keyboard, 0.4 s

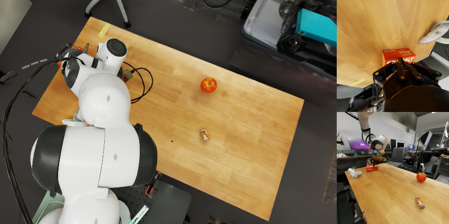R -332 915 374, -48 88 2, -62 -32 -72, 0. Camera 990, 0 97 23, 100 0 0

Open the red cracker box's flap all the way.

> f18 s2 k1 l1
